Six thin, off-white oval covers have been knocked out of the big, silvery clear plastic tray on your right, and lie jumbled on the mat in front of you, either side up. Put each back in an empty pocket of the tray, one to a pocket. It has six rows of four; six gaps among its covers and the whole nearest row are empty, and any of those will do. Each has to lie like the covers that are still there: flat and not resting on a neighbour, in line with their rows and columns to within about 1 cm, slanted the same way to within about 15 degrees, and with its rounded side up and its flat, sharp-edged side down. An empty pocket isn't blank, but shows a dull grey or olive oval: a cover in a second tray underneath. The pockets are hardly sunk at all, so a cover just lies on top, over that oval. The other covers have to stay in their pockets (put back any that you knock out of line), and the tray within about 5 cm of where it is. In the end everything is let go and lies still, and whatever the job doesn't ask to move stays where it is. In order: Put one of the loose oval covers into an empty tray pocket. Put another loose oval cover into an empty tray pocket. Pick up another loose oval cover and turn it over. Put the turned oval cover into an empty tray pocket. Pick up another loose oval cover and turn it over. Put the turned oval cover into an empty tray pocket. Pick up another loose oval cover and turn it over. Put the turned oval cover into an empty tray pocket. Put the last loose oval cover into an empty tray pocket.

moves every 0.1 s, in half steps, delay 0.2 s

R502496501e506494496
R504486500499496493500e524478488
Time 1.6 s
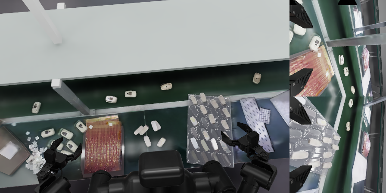C569 R618789312464559572589500545108e598762192 L396790292522556580596503472108e440772184

R506476501498492486500e549452478
R500466504498488481500e570426472
R484464505495484479500e586404476
R460468509492480480500e596384488
R431478508489474486500e601370504
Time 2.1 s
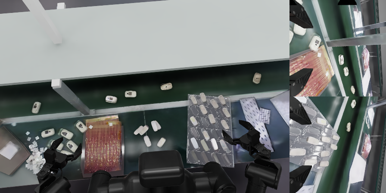C569 R618782314465563569585491551108e610749190 L396790292522556580596503472108e440772184

R403494503486470493500e599366525
R381512492481470497500e592368548
R365530475477472502500e582378568
R359540456472474506500e569394581
R361546442470478510500e556416589
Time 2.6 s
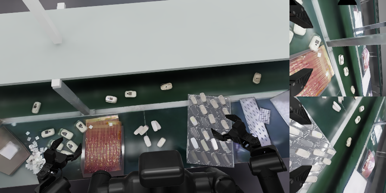C569 R593781315455572553572494569108e632720197 L396790292522556580596503472108e440772184

R375544433472482511500e544438587
R395538432472486511500e531458576
R422528441478490509500e520474562
R454516461487494504500e511486537
R482508482495498502500e504494515
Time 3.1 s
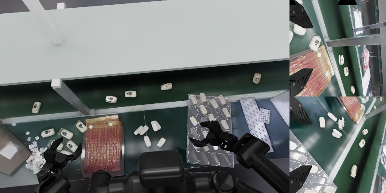C569 R564790301442576529562517577108e643705214 L396790292522556580596503472108e440772184

R496502496
hold
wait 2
R495502497500496500500e502502505
R487506491499488497500e504506518
R477514484500476496500e510510534
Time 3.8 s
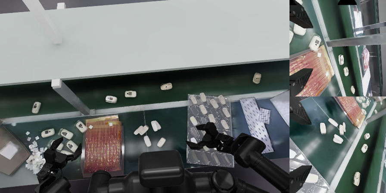C569 R561791298441577526559519578108e644704220 L396790292522556580596503472108e440772184

R469520478501466494500e513516549
R463528470502458492500e512520564
R461532467503450490500e512524580
R463536461502444487500e508528591
R467538463502438483500e503530602
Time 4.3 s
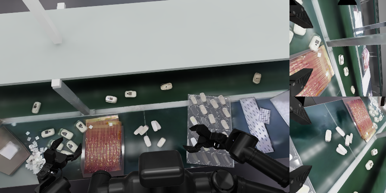C569 R554797292441580508533515593108e646707232 L396790292522556580596503472108e440772184

R472538470504436482500e494530611
R478538482508436479500e484528613
R484538487509438478500e474528614
R484532496512438477500e463526614
R485528508514442476500e455522612
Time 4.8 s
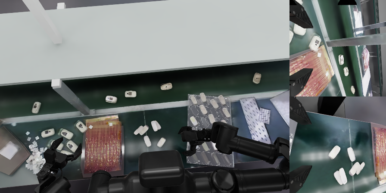C569 R548808286463591482474508596108e642715261 L396790292522556580596503472108e440772184

R481520520518446478500e446518607
R476512526520450479500e442516598
R474506529519454480500e437512589
R470500529520460483500e436510578
R470498529519468485500e440508566
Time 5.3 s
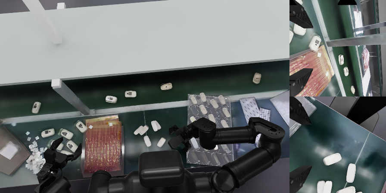C569 R543812292490599488435503576108e630719285 L396790292522556580596503472108e440772184

R467494521517472488500e444506554
R472492520513478491500e453502541
R478494513510484494500e465500529
R486496511506492496500e479500516
R496498503e492498507
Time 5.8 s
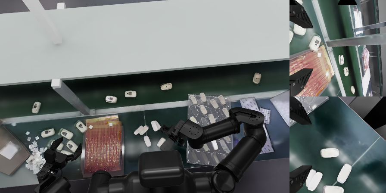C569 R537810297500600499421500561108e619721297 L396790292522556580596503472108e440772184

hold
hold
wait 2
R481506493501500498500e476520512
R438510471e428564531
R420508453499498502500e416578529
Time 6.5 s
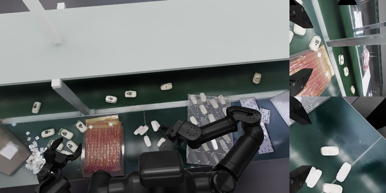C569 R535810297501600501421500561108e614723299 L396790292522556580596503472108e440772184

R449506463496498504500e453546512
R485504486
hold
hold
hold
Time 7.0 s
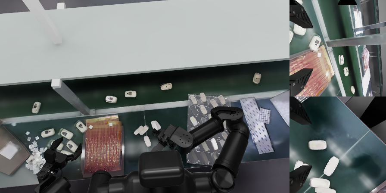C569 R525811292500600500421500561108e605732303 L396790292522556580596503472108e440772184

R500512500500500500460
R500524500500500500460
R501530498500500500462
R502530496500500500478
R502530496498500499493
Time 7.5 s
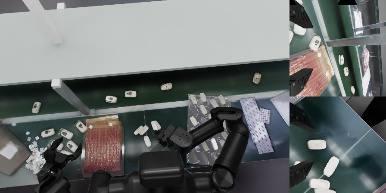C569 R525815292500600500421499561072e605733303 L396790292522556580596503472108e440772184

R502530496
R501522498
R499516497
R498508499
R501504498
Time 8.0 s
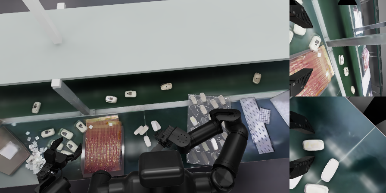C569 R525821292500600500421500561066e605735302 L396790292522556580596503472108e440772184

R501502498500500500460
R500500500500500500460
R500500500500500500465
R504504497501500498482
R505504498501500498491
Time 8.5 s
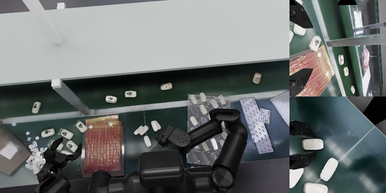C569 R525820292499600500421499561031e604736302 L396790292522556580596503472108e440772184

R505504498501500498492
R505504498498500499492
R505496498
R505488498
R503478499
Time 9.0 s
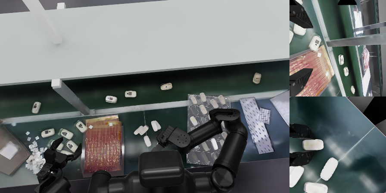C569 R525820292500600500421500561031e604735302 L396790292522556580596503472108e440772184

R499472502
R499472502
R501472503
R501470503
R501470503
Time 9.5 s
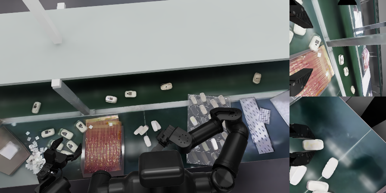C569 R525813291500600499421500561031e605732303 L396790292522556580596503472108e440772184

R499470502
R501470503
R501470503
R501472503
R499472502
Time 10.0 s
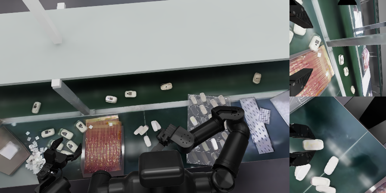C569 R525806291500600499421500561031e605730304 L396790292522556580596503472108e440772184

R499470502
R499482502
R499492502
hold
hold
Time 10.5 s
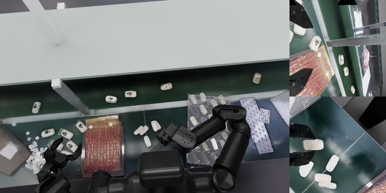C569 R525802292500600500421500561031e605728304 L396790292522556580596503472108e440772184

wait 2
R501500503e499498502
R501504507500504500490e500498500
R499506515499510502490e503496499
R500510522499514502490e505494498
R500510531500518504490e508492497
R503512535498520504490e513490497
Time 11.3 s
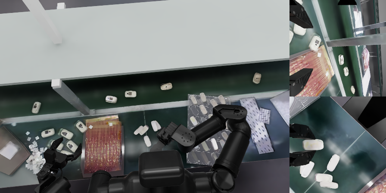C569 R525804294498600499425500566030e606726304 L396790292522556580596503472108e440772184

R505512543498524504490e513488496
R505512547499528506490e513488496
R511510550499532506490e516488495
R514508552500534504490e516486495
R515506555500534504490e514486494
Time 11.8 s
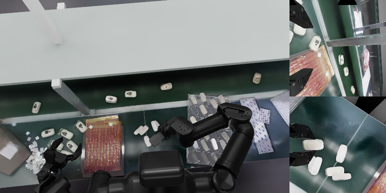C569 R527807303494600497441499581030e609724303 L396790292522556580596503472108e440772184

R518504554499536506490e517486493
R522500554499538506490e520484492
R525496553500538504490e518486491
R527492549503536504490e515486492
R527490545503536504490e515486492
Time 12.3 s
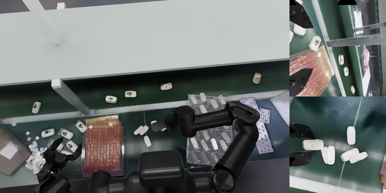C569 R532808315489599499470498595030e613721301 L396790292522556580596503472108e440772184

R527486540500534504490e516486490
R526484538500532504490e516488490
R526482533501530503490e513488491
R523482525501526503490e510490494
R520482523501522503490e510490494
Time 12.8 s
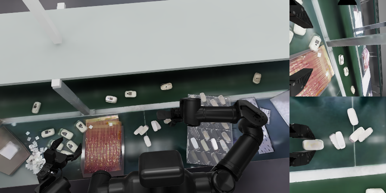C569 R538805323486599502499497600030e616718299 L396790292522556580596503472108e440772184

R518484518500520500490e507492495
R514486516500516500490e504494496
R508488511499510502490e506496496
R505494507500506500490e504496496
R504498504e503498499
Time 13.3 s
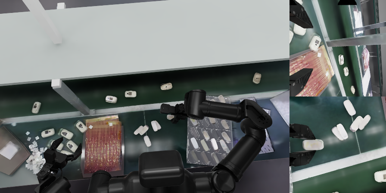C569 R542802327485599504514498599030e618716298 L396790292522556580596503472108e440772184

hold
hold
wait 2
R502502501499502502490e504502497
R504504504499508502490e504502496
R511508510499516502490e507504495
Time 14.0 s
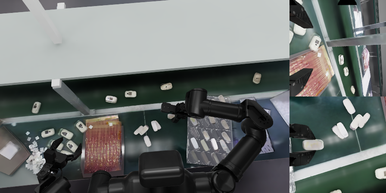C569 R543801328485599505516498599030e619716297 L396790292522556580596503472108e440772184

R517512515498524504490e508504493
R524514519496530503490e513504488
R533516523495536502490e513506488
R538516526495542502490e513508487
R548516529496546500490e517508484
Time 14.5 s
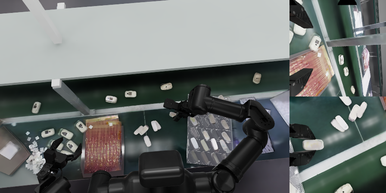C569 R547804331484599506537500593030e621716296 L396790292522556580596503472108e440772184

R555514528494548499490e517506484
R564512528493550496490e517506484
R572512527492552494490e515506483
R574510522492550494490e515506483
R575508515490548493490e515504483
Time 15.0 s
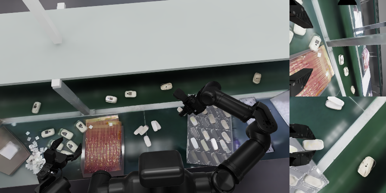C569 R563806339490599507576503565030e625718292 L396790292522556580596503472108e440772184

R572506512491544491490e512504486
R567504509491538491490e511504487
R557504502492530494490e510504489
R545502500494524495490e509502491
R527502500497514496490e505502494
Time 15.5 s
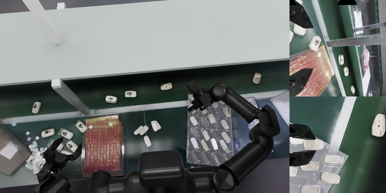C569 R578807341498600501592501539030e627719289 L396790292522556580596503472108e440772184

R511502501499506497490e502502496
hold
hold
hold
hold
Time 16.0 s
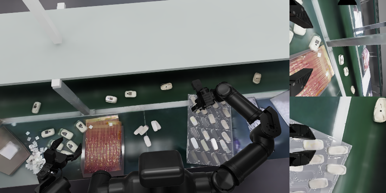C569 R582807341501600500594499533030e628719288 L396790292522556580596503472108e440772184

R497512501
R497522501499498502490
R496526500
R497524501500496500490
R497524501
R498524499
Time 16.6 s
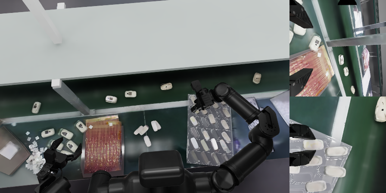C569 R581812341500600500594500534030e627721289 L396790292522556580596503472108e440772184

R499516497
R501510498
R500508500
R500504500500500500514
R500502500500500500511
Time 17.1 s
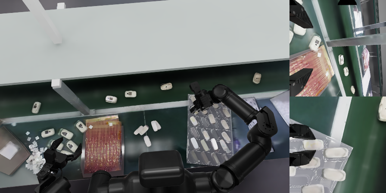C569 R581815341500600500594500535031e627722289 L396790292522556580596503472108e440772184

R500500500500500500508
hold
hold
hold
hold
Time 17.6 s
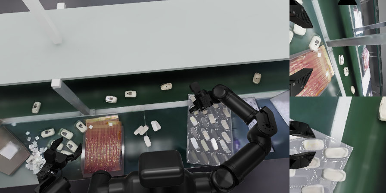C569 R581815341500600500594500535040e627722289 L396790292522556580596503472108e440772184

R499490502
R499480502
R501472503500500500510
R502470501500500500510
R504470502501502498507
R504470502
R502482501
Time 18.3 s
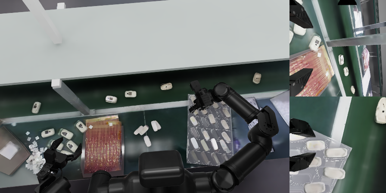C569 R581809341500600500594500534048e627720289 L396790292522556580596503472108e440772184

R504492502
R504498497
hold
hold
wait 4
R490502502e496502503
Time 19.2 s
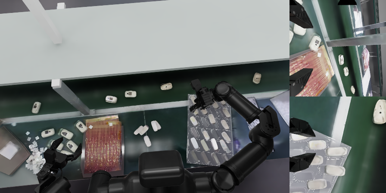C569 R581807341500600500594500534048e626719290 L396790292522556580596503472108e440772184

R462504508504498502500e487504513
R424508513505498503500e472506529
R391508512506496501500e454508542
R367508507504496500500e440510553
R350508496504496500500e427510557
R346508481504498497500e418508557
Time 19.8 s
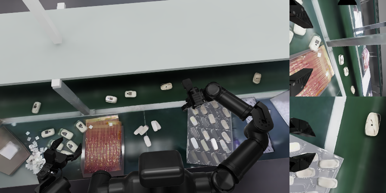C569 R561808344500600504594499534048e618720296 L396790292522556580596503472108e440772184

R349506462503498495500e409506553
R361506448503498490500e404504548
R377506434502498487500e401502542
R396506426501500485500e402498534
R420504424500500482500e407496525
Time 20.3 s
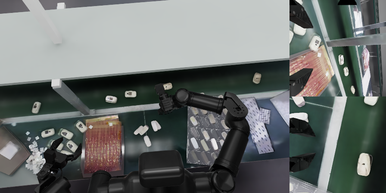C569 R526810335507600507594491532048e597722308 L396790292522556580596503472108e440772184

R439504429500498482500e417496519
R457502438501498485500e431496512
R474502453502500487500e450496506
R485500472502500492500e470498503
R493500487e488498501
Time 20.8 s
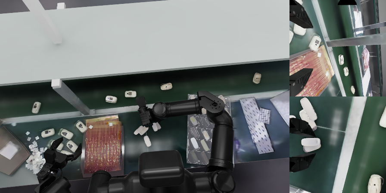C569 R512811318522597507592477531048e579721313 L396790292522556580596503472108e440772184

R497500496
hold
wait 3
R500510500
R503522499499496502500
R505528498e492486503
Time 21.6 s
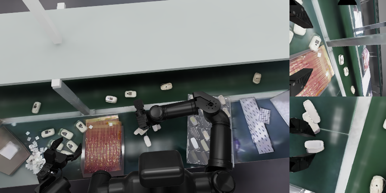C569 R511811317522597508592476531048e576721314 L396790292522556580596503472108e440772184

R508530497e489482504
R510524507
R508524506
R505516503
R503512499
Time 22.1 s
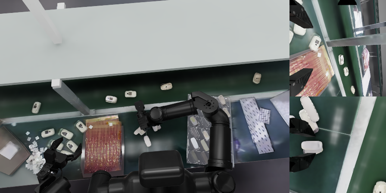C569 R513818318522597508592477533048e574719314 L396790292522556580596503472108e440772184

R502512501e493490501
R502510501e492488503
R504506502
R504506500501498498469
R504506500501500498469
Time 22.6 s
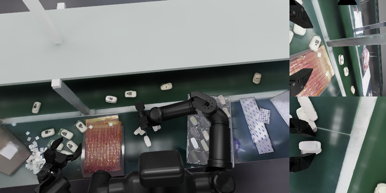C569 R513819318521597508592477533049e574719314 L396790292522556580596503472108e440772184

R507506499501500498476
R507506499498500499491
R507506499498500499491
R507506499498500499491
R507498499
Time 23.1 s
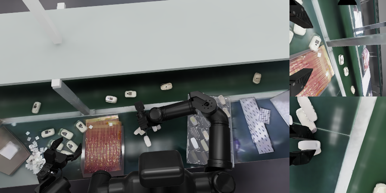C569 R512819318521597508591477534027e574718314 L396790292522556580596503472108e440772184

R507490499
R505480498
R499474502
R498472504
R498470504
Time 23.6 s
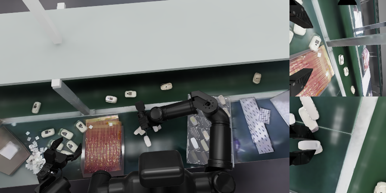C569 R513816317522597507591477534027e575717314 L396790292522556580596503472108e440772184

R498470504
R498470504
R499482502e497480501
R499492502e496484500
R499496502
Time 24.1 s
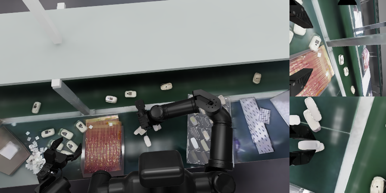C569 R513811317522597507591477533027e576714314 L396790292522556580596503472108e440772184

hold
R497498501
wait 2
R502498501e504500500
R516498504498500504490e525504499
R537498507495500506490e555506494
R557500511491502509490e580510488
R573500510490502511490e600514479
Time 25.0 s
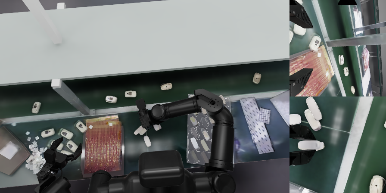C569 R517810318520598506592479535027e582713313 L396790292522556580596503472108e440772184

R590498507491504513490e615514466
R602498502491504513490e625514451
R614496497492504512490e627512438
R619496486492504512490e623508425
R623494479495504511490e615504412
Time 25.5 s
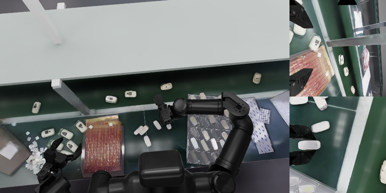C569 R543809319508600497593493535027e611715301 L396790292522556580596503472108e440772184

R622494472496504507490e603502406
R614492465496504504490e587500407
R601492463496504503490e571496412
R584494466e555494422
R564496471e538494438
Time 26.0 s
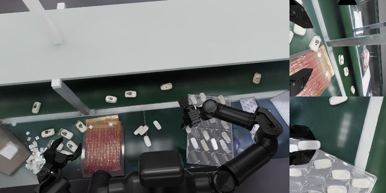C569 R569807312503600494594499534027e631716284 L396790292522556580596503472108e440772184

R538498481e522496462
R517500493e508498484
R505500498
hold
hold
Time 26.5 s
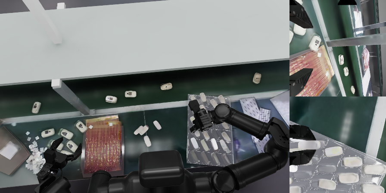C569 R577807308503600494594500533027e638715274 L396790292522556580596503472108e440772184

hold
R502510496500502500490
R498520495
R498528490497502501490
R496528489497502501490
R499528493
R500526496
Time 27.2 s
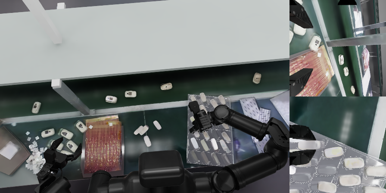C569 R577811307502600494595500531027e638716274 L396790292522556580596503472108e440772184

R500518496
R499510497
R501508498
R500506500500500500514
R500504500501502498510
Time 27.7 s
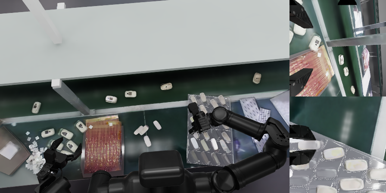C569 R577815306502600493595500531028e638717275 L396790292522556580596503472108e440772184

R500502500500502500507
hold
hold
hold
hold
